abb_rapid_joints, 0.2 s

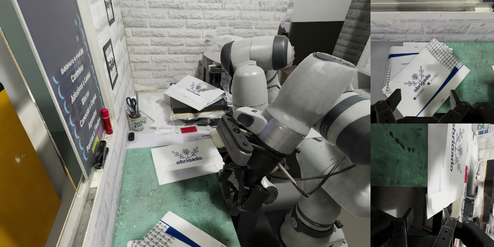R joints 30 26 28 -153 -46 111 95, 169 -142 24, 13 -85 -51, 9 -50 86, 58. L joints 6 -63 4 -162 1 125 8, 342 274 392, 45 0 -89, -1 -100 -1, 88. Camera 482 582 810, -12 -83 -55, -99 14 0
T_ROB_R: MoveAbsJ [30.4,26.5,27.5,-153.0,-46.2,110.7,95.1], vmax, fine, tool0;
T_ROB_R: g_MoveTo 57.6;
T_ROB_L: MoveAbsJ [6.1,-63.3,4.4,-162.1,1.2,125.1,7.9], vmax, fine, tool0;
T_ROB_L: g_MoveTo 88.0;

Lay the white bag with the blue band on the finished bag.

T_ROB_R: MoveAbsJ [30.9,28.5,26.3,-151.8,-47.6,110.4,96.3], vmax, fine, tool0;
T_ROB_R: g_MoveTo 57.5;
